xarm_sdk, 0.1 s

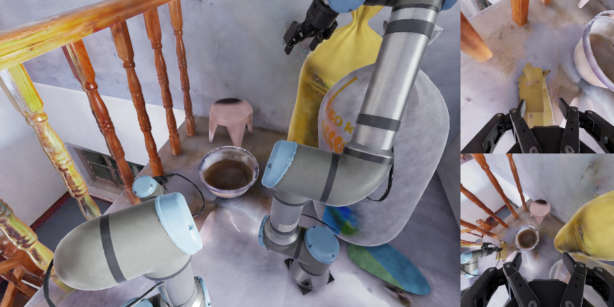R 373 -354 722, 48 3 -88, 3 -100 -2, 87. L 426 122 86, 32 -26 -91, -8 -96 25, 74. Camera -278 136 997, 69 -28 -67, -37 -93 0
right.set_servo_cartesian([373.4, -354.0, 721.9, -178.7, -28.9, 1.2])
right.set_gripper_position(847)
left.set_servo_cartesian([425.7, 122.1, 85.9, 164.6, -19.0, 0.5])
left.set_gripper_position(722)

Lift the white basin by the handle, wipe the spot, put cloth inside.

right.set_gripper_position(848)
left.set_servo_cartesian([426.9, 119.5, 87.7, 164.6, -19.3, 0.5])
